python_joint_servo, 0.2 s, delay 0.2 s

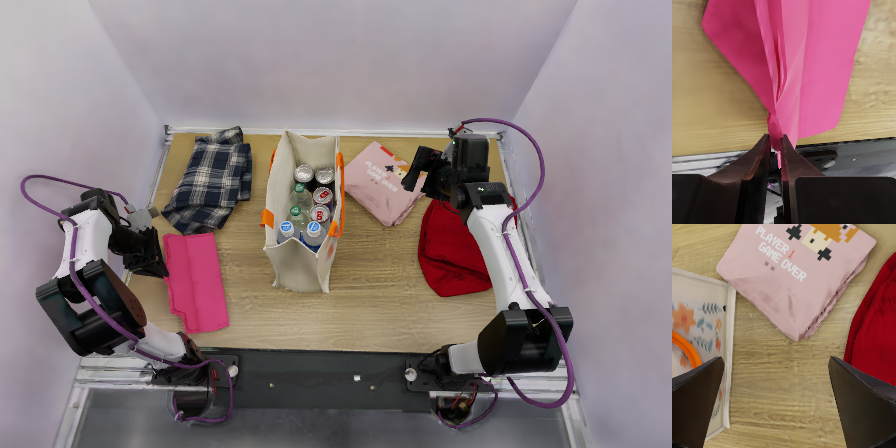R joints 5 85 78 -34 -8 19, 403 -232 233, 73 21 -65, -3 -94 -34, 84. L joints 31 93 69 -68 15 17, 219 400 100, 10 -24 -97, 23 -94 25, 9. Camera -97 -34 957, 47 1 -88, 2 -100 0
right.servo_j([0.080, 1.480, 1.360, -0.589, -0.143, 0.330])
right.gripper.move(0.084)
left.servo_j([0.545, 1.617, 1.200, -1.192, 0.260, 0.300])
left.gripper.move(0.009)

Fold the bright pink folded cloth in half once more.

left.servo_j([0.580, 1.640, 1.133, -1.134, 0.254, 0.339])
left.gripper.move(0.000)
